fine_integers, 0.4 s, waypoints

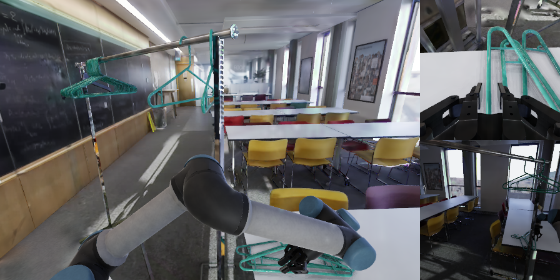R 623 -210 50, -41 49 -77, 71 70 7, 23. Camera 37 -504 723, 61 74 -28, 77 -64 -3
62295,-20976,4966,-9331,-23142,-4306,2272

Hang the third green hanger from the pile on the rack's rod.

62121,-21025,2757,-9098,-23203,-4632,2261
